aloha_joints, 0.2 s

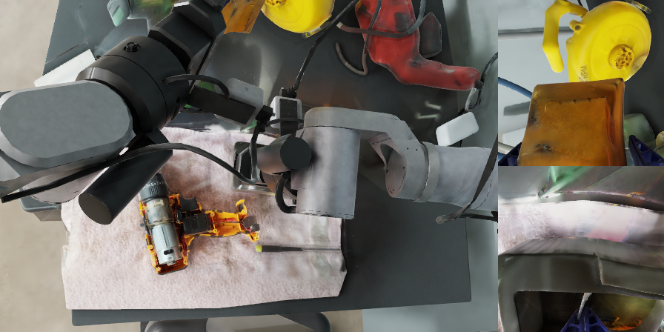R joints -53 -19 72 -94 -38 80 0, 279 24 30, 18 8 -98, -12 -99 -10, 3. L joints -65 84 -86 -129 -17 25 77, 438 111 277, 65 -59 -48, -40 26 -88, 72. Camera 146 203 874, 17 -19 -97, -4 -98 18
[-1.141, 1.463, -1.498, -2.250, -0.293, 0.441, 1.344, 0.69, -0.926, -0.329, 1.250, -1.633, -0.661, 1.404, 0.006, 0.03]

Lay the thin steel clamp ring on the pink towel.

[-1.141, 1.463, -1.498, -2.250, -0.293, 0.441, 1.344, 0.30, -0.933, -0.331, 1.256, -1.634, -0.666, 1.401, 0.012, 0.00]
